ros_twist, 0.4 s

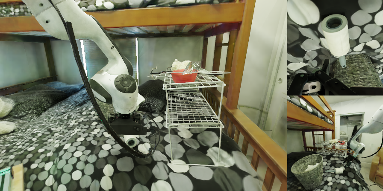R 537 115 144, 27 57 -77, -85 52 10, 88. Camera 216 -484 513, 57 77 -30, 80 -60 -2

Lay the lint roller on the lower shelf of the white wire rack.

twist: {linear: {x: 0.030, y: -0.019, z: -0.046}, angular: {x: 0.14, y: -0.19, z: 0.17}}
gripper: {position: 0.088}
